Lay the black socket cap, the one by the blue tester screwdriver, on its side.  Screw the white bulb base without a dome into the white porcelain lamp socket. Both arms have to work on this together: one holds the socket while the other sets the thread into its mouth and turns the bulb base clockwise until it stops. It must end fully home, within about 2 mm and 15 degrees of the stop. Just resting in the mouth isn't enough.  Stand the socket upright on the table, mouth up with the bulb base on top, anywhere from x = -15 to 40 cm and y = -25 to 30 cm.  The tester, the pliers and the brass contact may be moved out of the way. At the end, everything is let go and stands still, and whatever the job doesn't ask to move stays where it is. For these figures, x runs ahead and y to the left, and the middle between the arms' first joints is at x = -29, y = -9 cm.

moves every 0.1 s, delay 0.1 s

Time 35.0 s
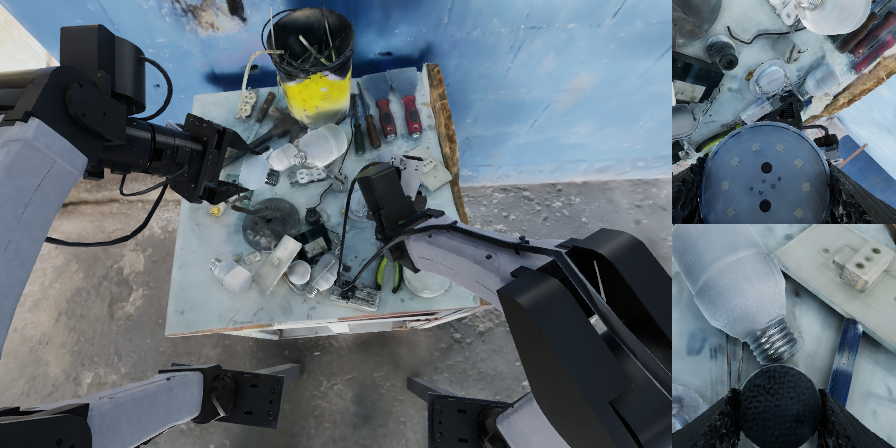C567 R524646326519571568597498475038 L462600314553580528537448577054

R500464484482504508500
R496467488479504510500
R498477486476504511500
R501490481472504510500
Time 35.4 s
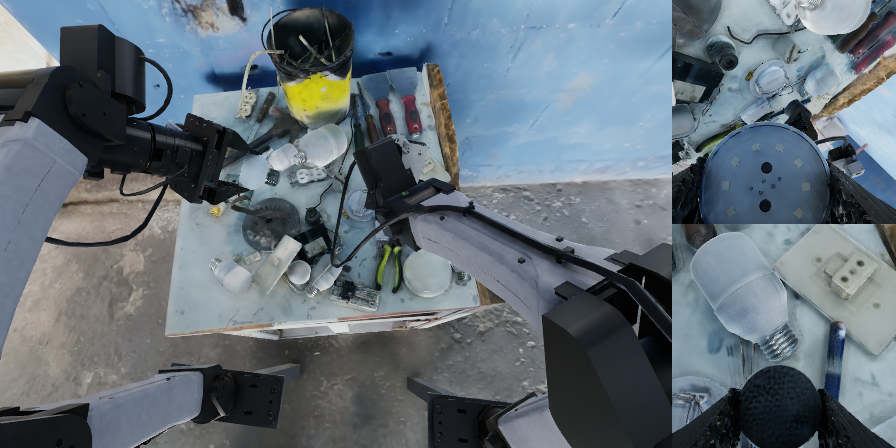C567 R522635327516580557596501471038 L462600314553580528537448577054

R501499479469504510500
R500506478467504510500
R500510476466504509500
R500509474466504510500
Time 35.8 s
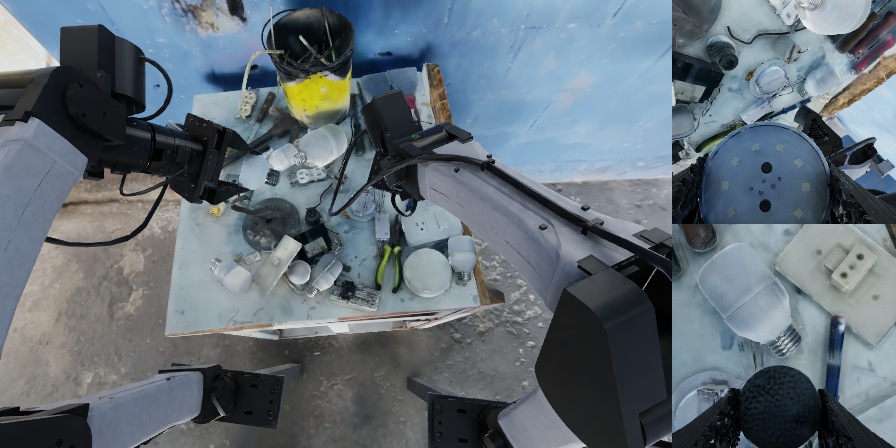C567 R523633329511591541594503467038 L462600314553580528537448577054

R499505474467504510500
R499504473467504511500
R499503472467504511500
R499504470466504511500
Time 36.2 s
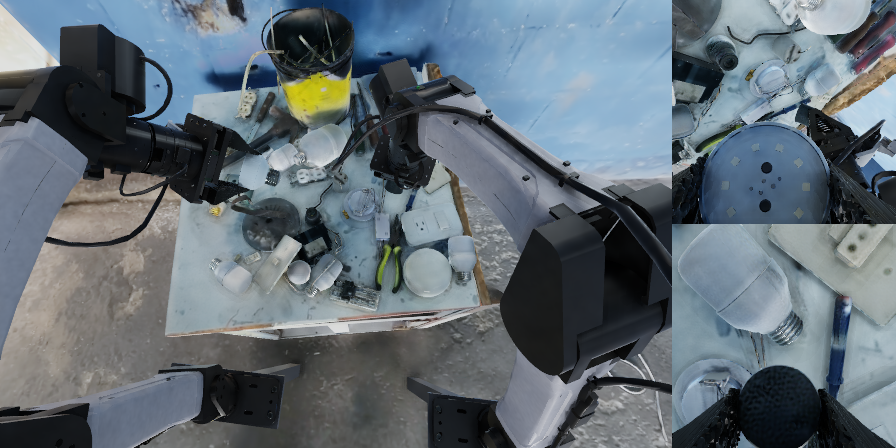C567 R523634330504598519593503463038 L462600314553580528537448577054

R499504469466504510500
R499509472470503509500
R499513474474502507500
R499511475479502506500
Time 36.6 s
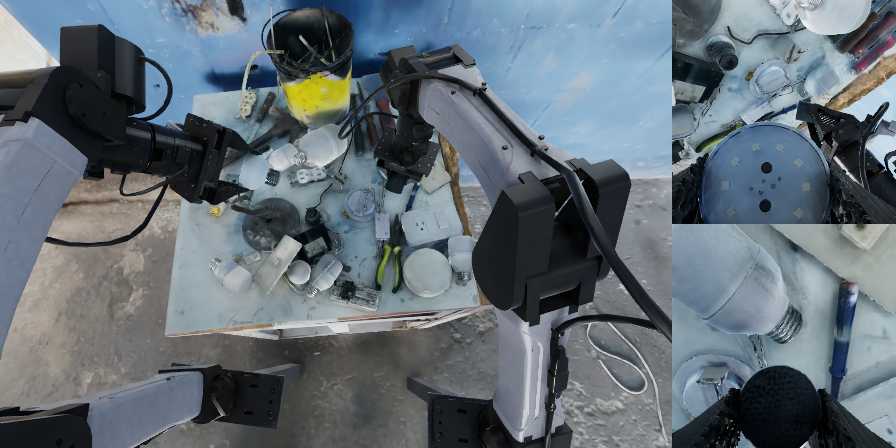C567 R523637331498600498591502458038 L462600314553580528537448577054

R498509478482501505500
R498506480485500505500
R498505482487500505500
R499505482487500504500
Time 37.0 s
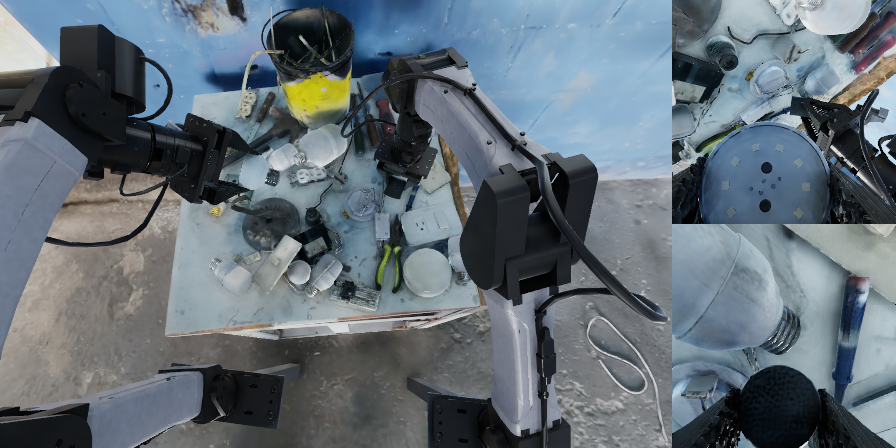C567 R523642331495599490590500456038 L461600314553580528537448577054

R499504483488500504500
R499504484488500504500
R499503482489500504500
R500503482489499504500
